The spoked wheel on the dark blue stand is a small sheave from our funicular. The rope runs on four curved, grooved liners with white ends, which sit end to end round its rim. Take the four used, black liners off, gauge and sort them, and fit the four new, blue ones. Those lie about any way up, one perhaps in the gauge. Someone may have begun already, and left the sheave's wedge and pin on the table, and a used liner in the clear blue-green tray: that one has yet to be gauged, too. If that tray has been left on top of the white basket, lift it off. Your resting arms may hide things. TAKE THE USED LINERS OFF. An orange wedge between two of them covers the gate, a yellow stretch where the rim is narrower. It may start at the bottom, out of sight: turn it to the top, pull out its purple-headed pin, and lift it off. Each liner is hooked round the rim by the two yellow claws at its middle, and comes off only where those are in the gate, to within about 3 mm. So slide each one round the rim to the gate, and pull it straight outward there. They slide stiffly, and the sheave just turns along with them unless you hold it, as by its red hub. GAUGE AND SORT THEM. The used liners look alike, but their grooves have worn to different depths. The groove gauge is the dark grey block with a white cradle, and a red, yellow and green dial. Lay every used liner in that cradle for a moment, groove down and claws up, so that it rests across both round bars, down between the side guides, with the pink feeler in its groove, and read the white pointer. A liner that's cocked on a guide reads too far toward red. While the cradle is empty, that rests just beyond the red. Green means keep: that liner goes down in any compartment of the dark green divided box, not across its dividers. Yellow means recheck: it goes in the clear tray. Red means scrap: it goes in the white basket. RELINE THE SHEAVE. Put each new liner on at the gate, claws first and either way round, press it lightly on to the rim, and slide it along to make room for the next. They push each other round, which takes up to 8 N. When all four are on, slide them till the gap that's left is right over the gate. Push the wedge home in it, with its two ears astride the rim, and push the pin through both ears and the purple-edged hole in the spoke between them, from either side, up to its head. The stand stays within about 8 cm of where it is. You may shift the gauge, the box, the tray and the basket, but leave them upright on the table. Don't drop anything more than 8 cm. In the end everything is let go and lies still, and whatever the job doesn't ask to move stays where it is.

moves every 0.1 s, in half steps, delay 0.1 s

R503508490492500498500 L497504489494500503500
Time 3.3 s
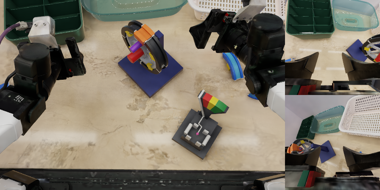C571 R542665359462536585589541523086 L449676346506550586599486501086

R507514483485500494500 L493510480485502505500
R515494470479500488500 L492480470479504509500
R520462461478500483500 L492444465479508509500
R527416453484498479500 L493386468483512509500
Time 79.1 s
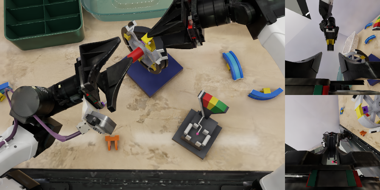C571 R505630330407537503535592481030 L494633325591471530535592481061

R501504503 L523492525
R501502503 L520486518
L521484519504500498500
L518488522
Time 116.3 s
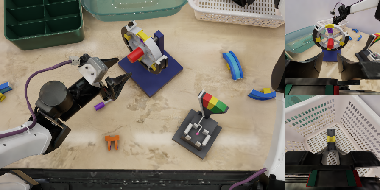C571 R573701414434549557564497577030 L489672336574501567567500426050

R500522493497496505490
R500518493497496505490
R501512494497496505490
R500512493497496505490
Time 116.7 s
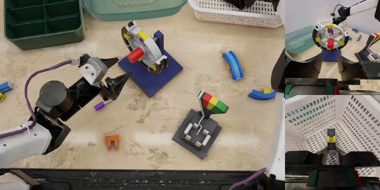C571 R573704413434549557564498577030 L489672336574501567567500426050

R500510493497496505490
R500508493500496504490
R500508493500496504490
R500508493500496504490
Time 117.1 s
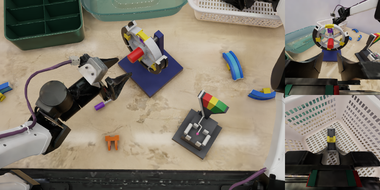C571 R573705413434550556564498577030 L489672336574501567567500426050

R500502496500496504490
R500496496500496504490
R502498497
hold
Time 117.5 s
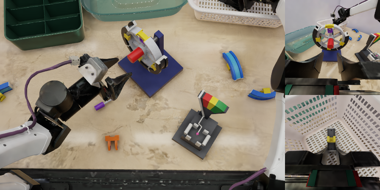C571 R573706413433549556564499577030 L489672336574501567567500426050

hold
hold
hold
R497496498
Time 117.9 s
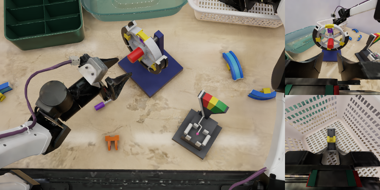C571 R573706413432548555563500578030 L489672336574501567567500426050

R497498498
hold
hold
hold
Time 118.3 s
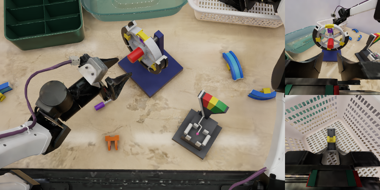C571 R573706412432548555563500578030 L489672336574501567567500426050

hold
R499498502500500500519
R500498500500500500519
R502498501500500500517
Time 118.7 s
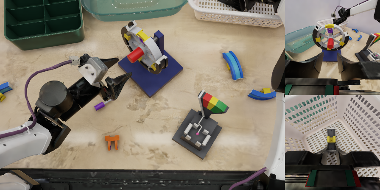C571 R573706412432548555563500578031 L489672336574501567567500426050

hold
hold
hold
hold
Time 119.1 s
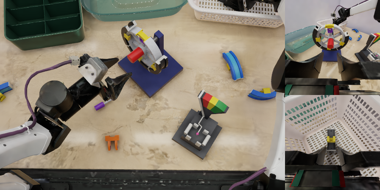C571 R573705413432548555563500578048 L489672336574501567567500426050

R498504499
R498504499
R499502495496500500500
R500502488493500500500
R500478488493500500500
R500458488493500500500
R501438498500500500500
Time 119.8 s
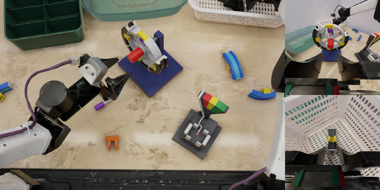C571 R573704411432550554563502578048 L489672336574501567567500426050

R502428504504500500500
R497446498
R491460495497500501500
R487464486493502500500
